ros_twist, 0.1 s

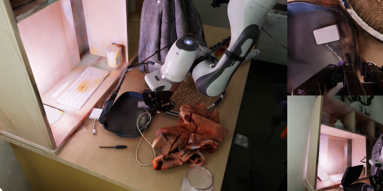R 666 -48 27, 30 -9 -95, -92 23 -31, 16. Camera 648 722 761, 5 -76 -65, -100 -7 0

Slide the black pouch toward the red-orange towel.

twist: {linear: {x: 0.002, y: 0.004, z: -0.001}, angular: {x: 0.03, y: -0.01, z: 0.02}}
gripper: {position: 0.000}
